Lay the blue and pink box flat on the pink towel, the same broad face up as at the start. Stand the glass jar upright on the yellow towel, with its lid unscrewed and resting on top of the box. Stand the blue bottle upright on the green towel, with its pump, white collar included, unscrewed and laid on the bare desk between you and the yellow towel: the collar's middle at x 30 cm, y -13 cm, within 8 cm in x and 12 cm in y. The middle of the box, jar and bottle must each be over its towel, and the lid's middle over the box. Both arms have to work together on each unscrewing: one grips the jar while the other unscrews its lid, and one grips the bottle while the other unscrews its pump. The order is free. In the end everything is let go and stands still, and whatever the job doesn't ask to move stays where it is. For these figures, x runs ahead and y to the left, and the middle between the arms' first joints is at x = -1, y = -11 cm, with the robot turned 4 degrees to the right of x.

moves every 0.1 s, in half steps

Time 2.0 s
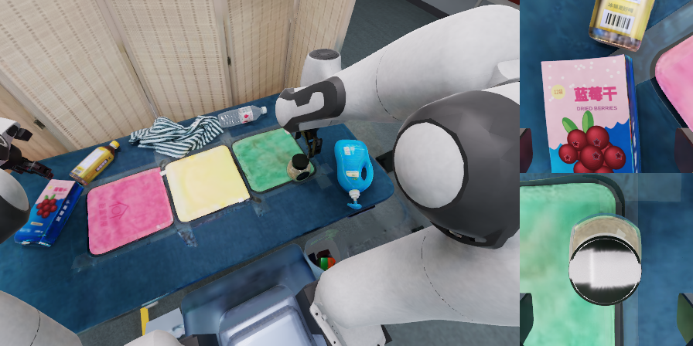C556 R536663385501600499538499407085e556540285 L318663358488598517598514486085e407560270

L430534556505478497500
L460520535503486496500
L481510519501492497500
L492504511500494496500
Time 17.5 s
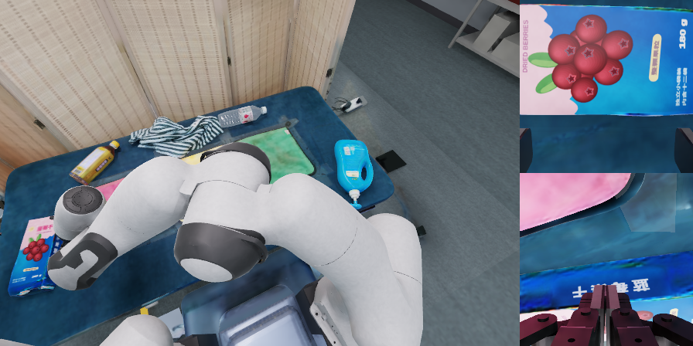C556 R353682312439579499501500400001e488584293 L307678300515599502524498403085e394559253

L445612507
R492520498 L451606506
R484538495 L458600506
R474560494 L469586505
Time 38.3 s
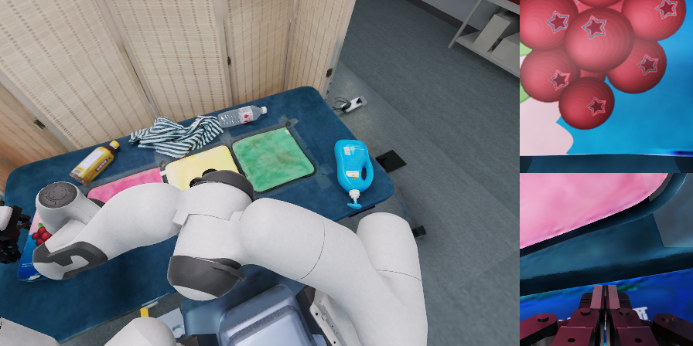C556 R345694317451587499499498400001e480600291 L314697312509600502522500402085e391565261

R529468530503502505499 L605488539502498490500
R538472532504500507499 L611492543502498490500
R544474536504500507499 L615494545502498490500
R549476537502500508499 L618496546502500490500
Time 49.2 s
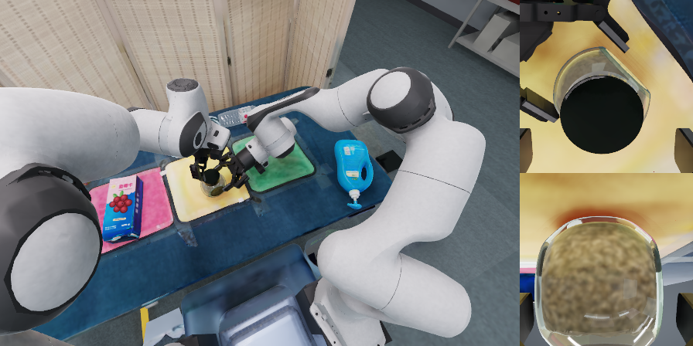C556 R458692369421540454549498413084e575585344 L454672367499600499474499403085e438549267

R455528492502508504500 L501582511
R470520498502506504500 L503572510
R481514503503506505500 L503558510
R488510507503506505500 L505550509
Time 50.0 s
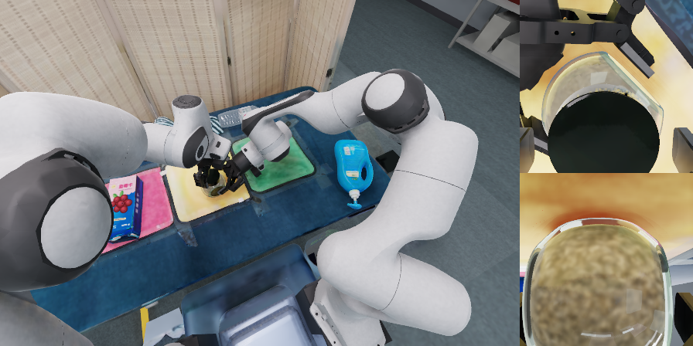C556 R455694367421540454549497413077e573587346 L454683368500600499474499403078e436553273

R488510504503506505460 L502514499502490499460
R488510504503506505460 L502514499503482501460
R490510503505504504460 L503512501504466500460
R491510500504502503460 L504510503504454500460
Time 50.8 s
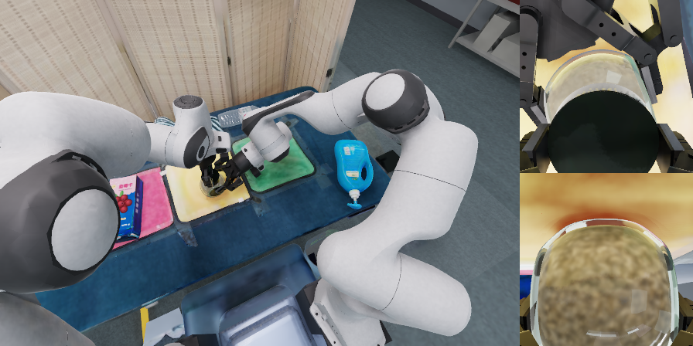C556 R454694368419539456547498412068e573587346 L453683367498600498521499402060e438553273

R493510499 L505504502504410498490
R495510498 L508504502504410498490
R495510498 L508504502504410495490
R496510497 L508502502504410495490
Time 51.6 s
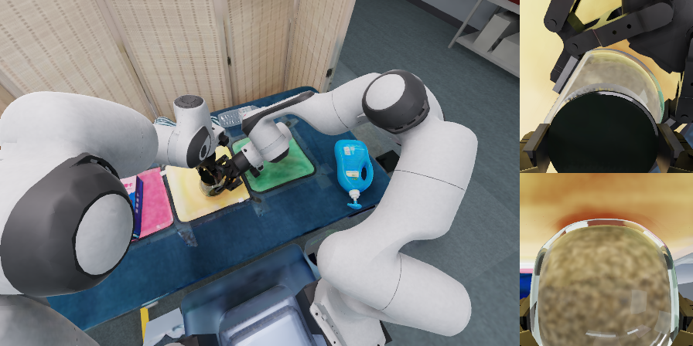C556 R453694368419539456547499412068e573587346 L453683367498600498590501457060e442552272

R498510496 L508492502503410496490
R498510496 L508490502503410496490
R498510496 L508488502503410496490
R500510496 L508486502504410498490
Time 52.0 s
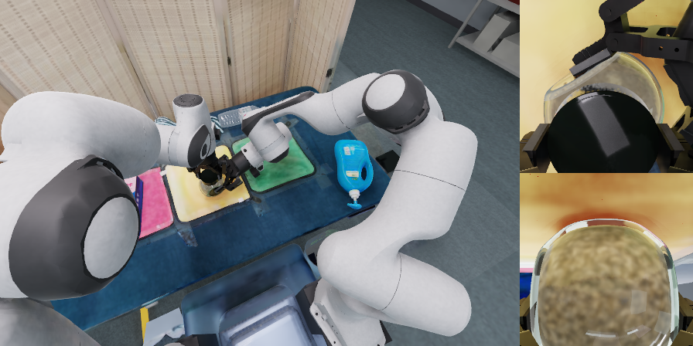C556 R453694368419539457547500412068e573588346 L453682367498600498600502501060e443552271

R500510496 L508472502503438496490
R501510497 L508460502503464496490
R501510497 L506450503503482496490
R501510497 L506442503503490496490
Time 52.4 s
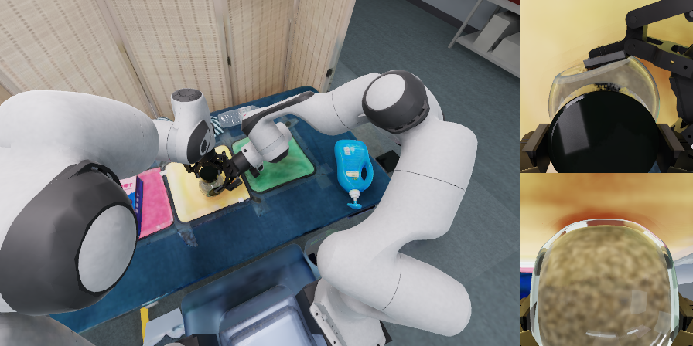C556 R453694368419539457547500412068e573588346 L454677367498600499598502521060e444550269

R501510497 L506456503500494496490
R501510497 L507474501
R501510497 L509492500
R501510497 L509502500
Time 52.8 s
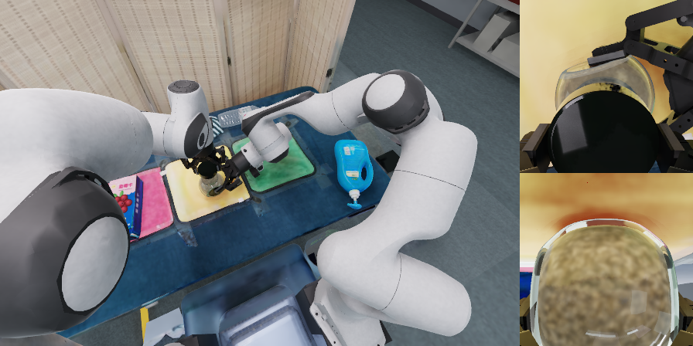C556 R453694368419539457547500412068e573588346 L453672367498600499598502522060e444549266

R501510497 L509506500
R501510497 L507504501
R501510497 L505504502
R501510497 L504504503
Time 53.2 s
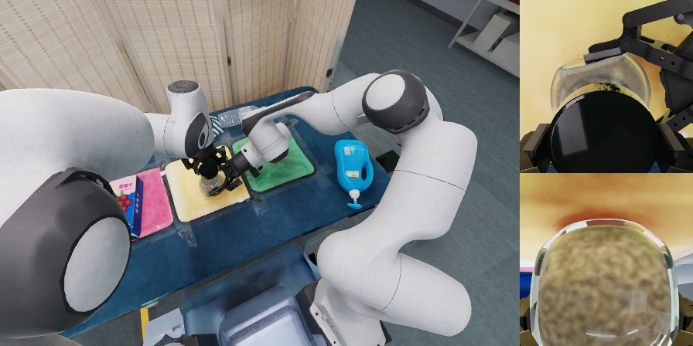C556 R453694368419539457547500412068e573588346 L454672367499600499597501524060e444549266

R501510497 L502504504
R501510497 L499504503
R501510497 L499504503
R501510497 L499504503
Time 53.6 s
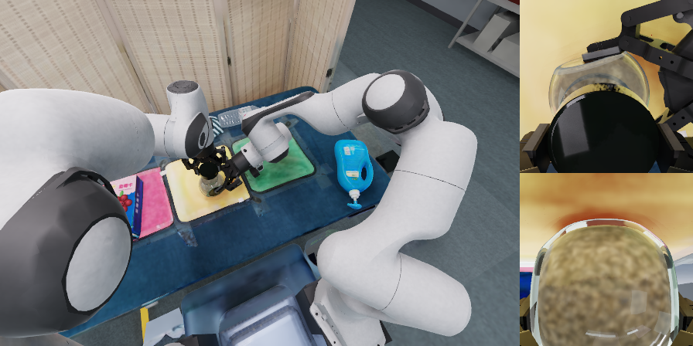C556 R453694368419539457547500412068e573588346 L454672367500600499597501523060e444549266

R501510497 L500502504
R501510497 L500500504
R501510497 L500500504
R501510497
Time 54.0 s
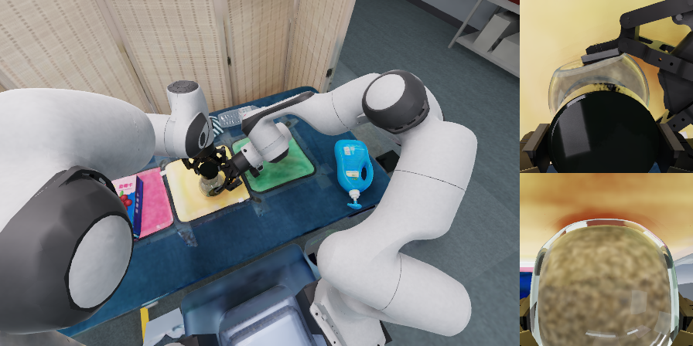C556 R453694368419539457547500412068e573588346 L454672367500600499597500523060e444549267

R501510497
R501510497
R501510497
R501510497499500498516 L476494493
R501510497499500498516 L452486487
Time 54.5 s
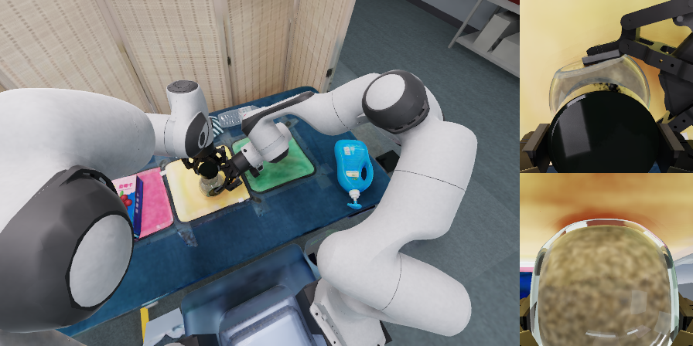C556 R453694368419539457547500412071e573588346 L453672368500600499597501523060e444549267

R501510497499500498516 L422482476
R503508496499500498512 L398478466
R520494508 L377478452
R536480517 L369482441
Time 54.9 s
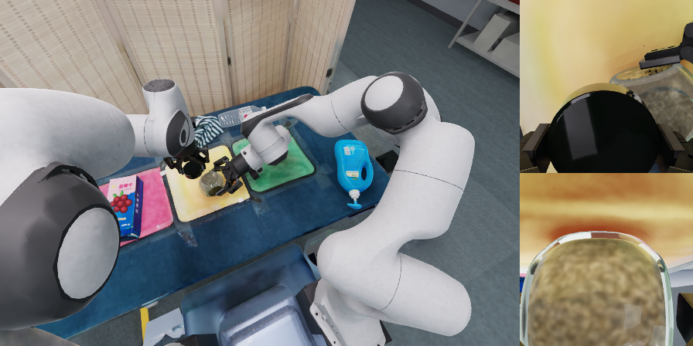C556 R453696367418539457546500411084e574589347 L438671366499600498597501523060e441548265

R552468525 L365486434
R564460527 L364490432
R571452523 L367492433
R576450519502492495500 L369494436
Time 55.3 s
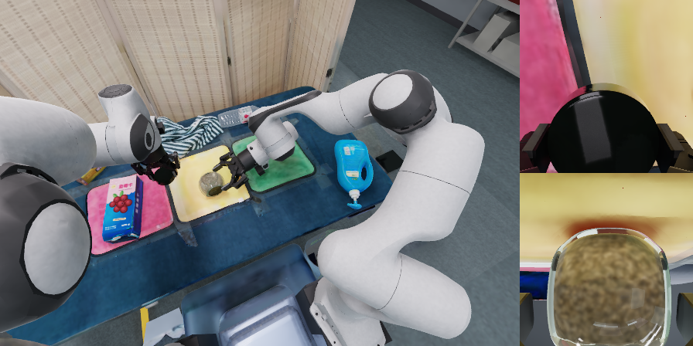C556 R458693371417538459544500410084e577587345 L418671360500600497597501523060e436547262

R581446507506488490500 L370496440504506500490
R582440497509484484500 L371500442504510500490
R600422488518476470500 L373512445504528500490
R616406479525468457500 L374524447504544500490
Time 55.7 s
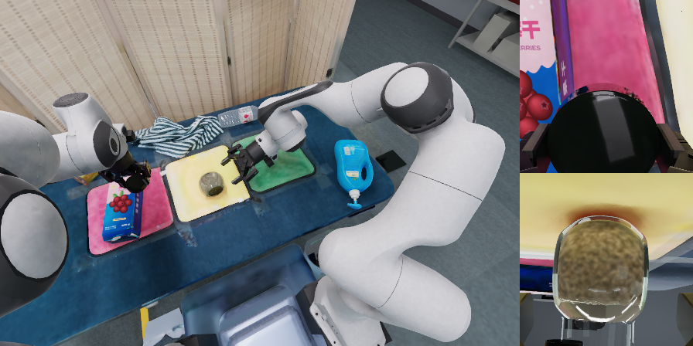C556 R467688374420542458549504413084e579580340 L397671353500600497598501518060e432546260

R632390475531464447500 L385540455504564500490
R643382471533464439500 L395556461504580500490
R657390466534466436500 L418558469504578500490
R666402463536466436500 L436556478502570499490
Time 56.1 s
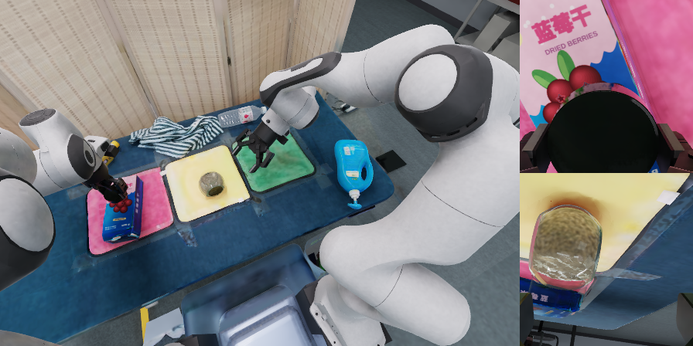C556 R484670375440566455566510426084e571557321 L377678346500600498598500478060e426548262

R678426460536468440500 L467538488503546501490
R686444458536468444500 L487520500503526501490
R692470457535468452495 L499506507504512500490
R696486455536468456495 L505500509504506500490
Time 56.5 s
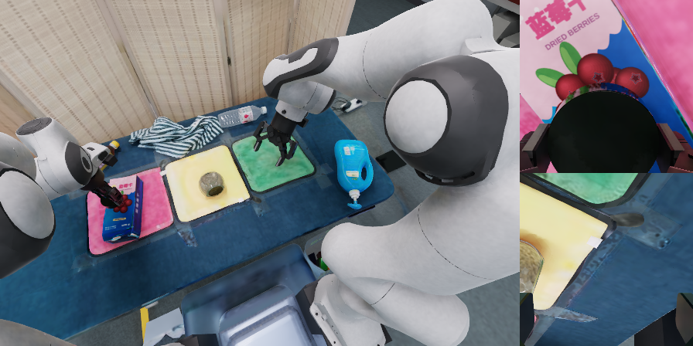C556 R506663373462585463579509439082e558544300 L374681344500600497593499464060e424550264

R695504453532470462493 L502498508
R693514454530472468500 L500500504
R690520457530472471495
R686522462531472472500
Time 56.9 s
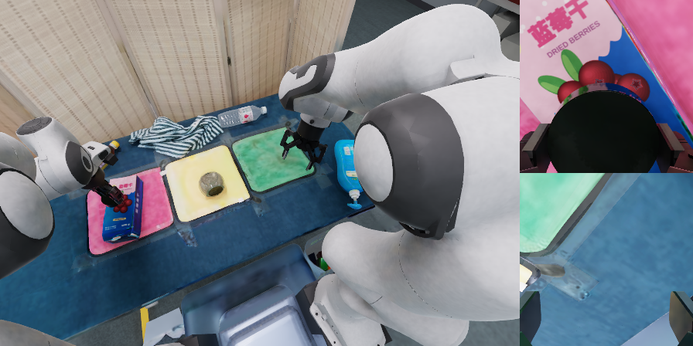C556 R531666369477594473588508454075e548541286 L374681345500600499593500463060e424550264

R682524464532474474495
R678522464530474475500
R675520463530474475495 L504502498
R675520463528472476500 L503502496
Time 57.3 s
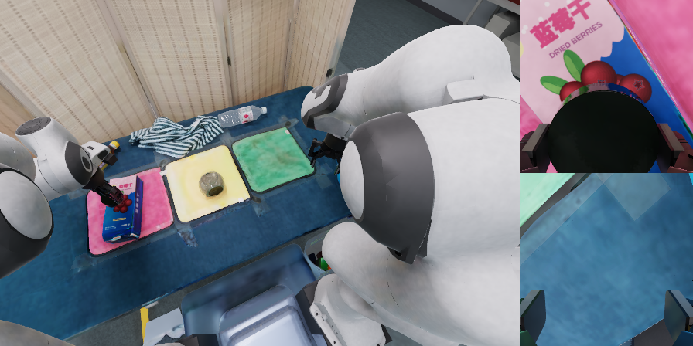C556 R556671367488598487595507469069e544541280 L374681346500600499593500463060e424550264

R671520463529472478495 L503502496
R668520463527474479500 L503502496
R644514464522478482500
R619510468517482484500
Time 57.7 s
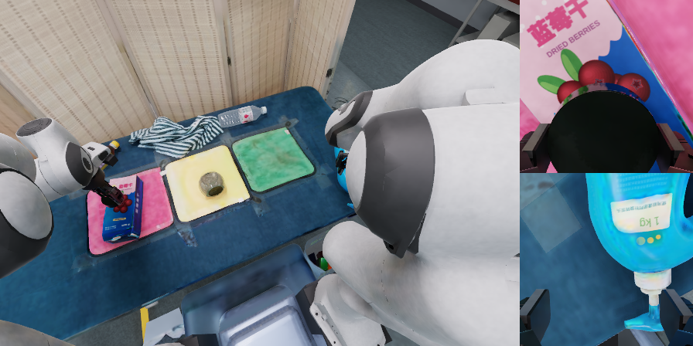C556 R578675365497600501598504483066e545540278 L374681345500600499593500463060e424550264

R575502476510490488500
R541498483504494491500
R519496485501498493500
R511494487
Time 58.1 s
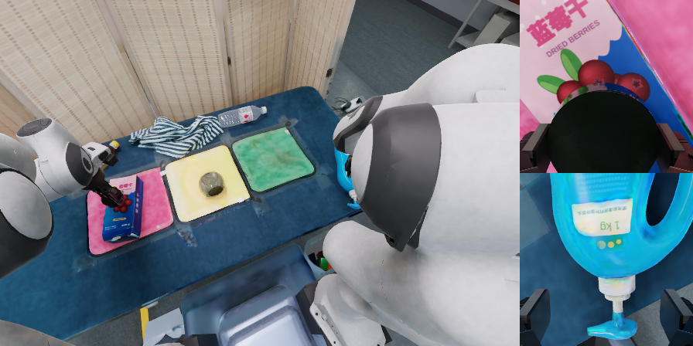C556 R584675363499600505599501487066e546540278 L374682345500600499593500463060e424550264

R511494487
R510494488
R510494488
R508494489
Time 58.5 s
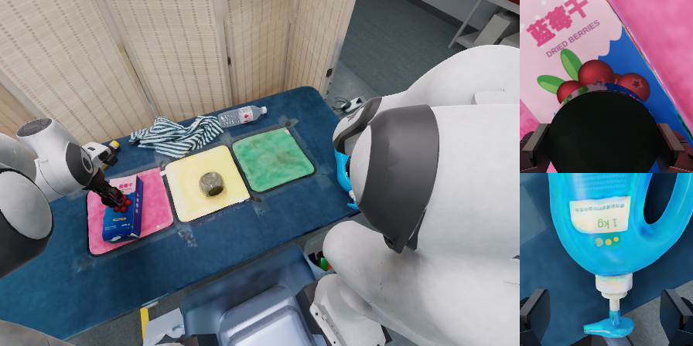C556 R585675363500600505599500488066e546540277 L374682345500600499593500463060e424550264

R507494492
R506496494
R503498496
hold
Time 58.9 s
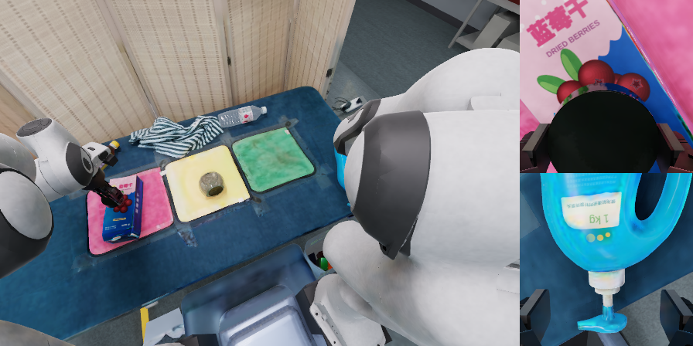C556 R586675362502600505599499487066e544540276 L374682345500600499593500463060e424550264

hold
hold
hold
hold
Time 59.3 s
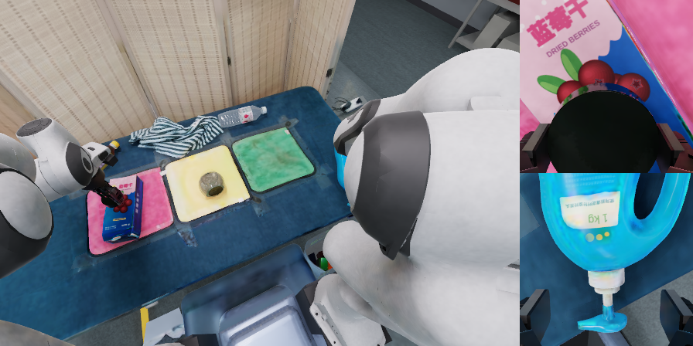C556 R586675362502600505599499486066e544540276 L374681345500600499593500463060e424550264

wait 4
R497500504
R498500505
R498500505
R498500505
R498500505
R498518501499498503500 L498512496
R501538497 L499526494
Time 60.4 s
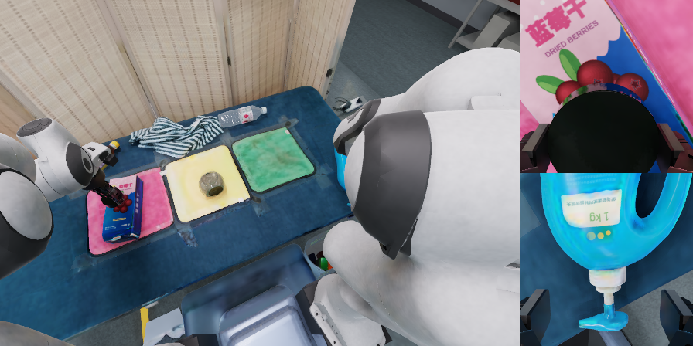C556 R585675361502600504599499487066e545540277 L375682345500600499593500463060e424550264

R502560495499494503500 L498538492
R504574495502494504500 L496548493
R505582493504494503500 L494550497
R505586493504494503500 L492548502
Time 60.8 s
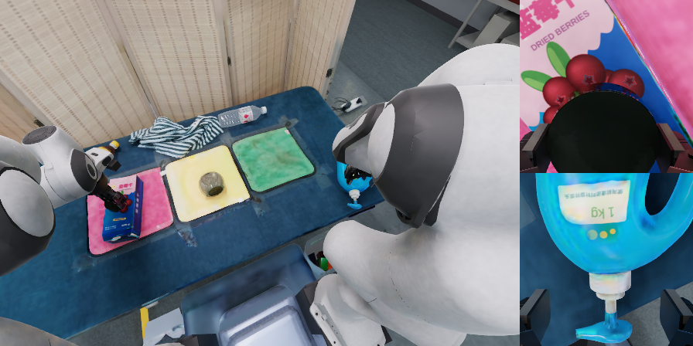C556 R585684361500600503599500489066e552540284 L375686343500600499593500464060e423550265

R506578494 L489542506
R504570498 L490536507
R502562499 L490530507
R501558502 L490526507
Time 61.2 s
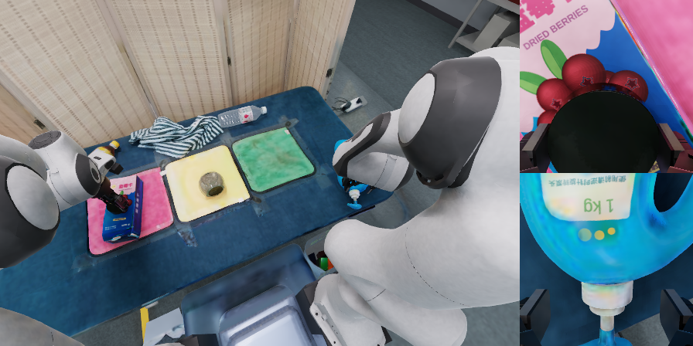C556 R586693360500600503600500491066e562542292 L375689343500600499593500464060e423551267

R499548503 L491522509
R499540503 L491520509
R500526504 L491518509
R499516507 L491516509
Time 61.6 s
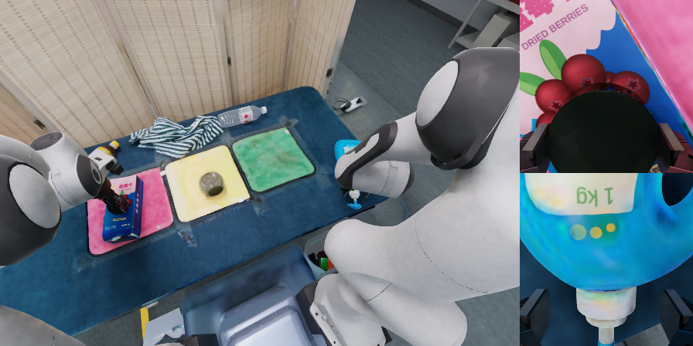C556 R586699359500600502600501491066e569543296 L375690343500600499593500464060e422552268

R498508510 L491516509500504500525
R498504510 L491514509500504500525
R498502508 L491486509500502500525
R497502506 L493454508500502500519
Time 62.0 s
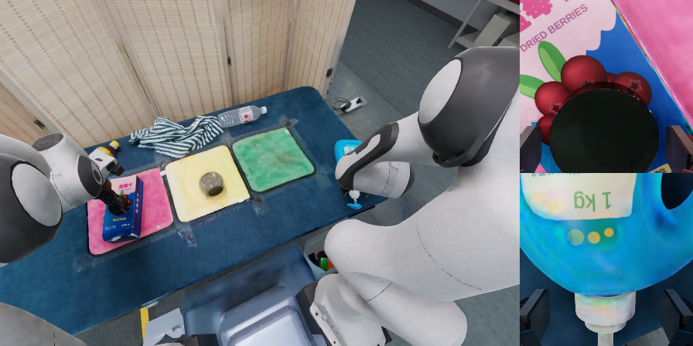C556 R586699359499600503600501491066e570544297 L375691343500600499593500463078e422552268

R497502504 L493414508500500500510
L496382502
R496502497 L499372494
R498500496 L499376489
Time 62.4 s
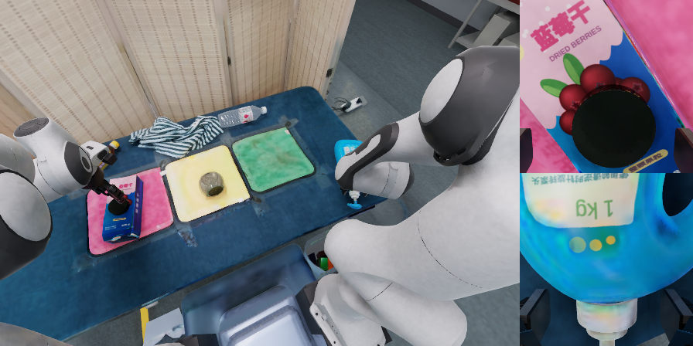C556 R586699360499600505600501491066e570544297 L374678346500600501593500463085e424549263

R497500495500500500460 L498414483
R500498496499500498460 L499450480
R500498496499500498460 L499478480493500504500
R501498497499500498460 L499492480493500504500
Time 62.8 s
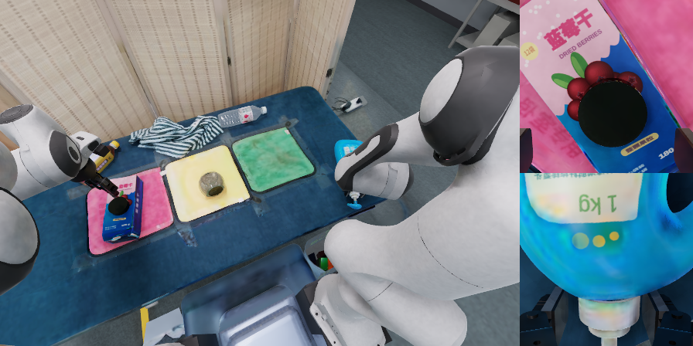C556 R586700360499600504600501491041e570544298 L374670346501600502593500463085e426546258

R501498497500500500460 L499494480492500502500
R502496499500500500464 L500494482492500502500
R502496499500500500467 L499494485495498503500
R502496499500500500467 L498492492
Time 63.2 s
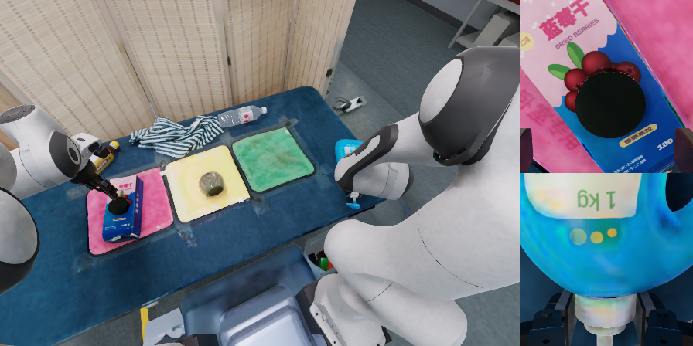C556 R586700359499600504600501491033e570544298 L374671344500600500592500462085e426546258

R502496499500500500467 L500490496
L504492498
L504496498
hold
